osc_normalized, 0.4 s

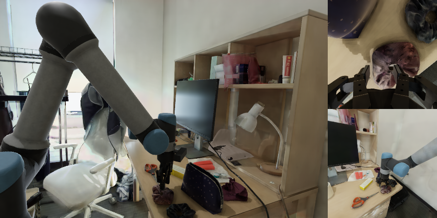R 505 44 46, -1 1 -100, -82 -57 0, 44. Camera 155 -498 451, 52 84 -13, 85 -52 2

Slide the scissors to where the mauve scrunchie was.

[0.002, 0.000, 0.091, 0.000, 0.000, 0.000, -0.03]
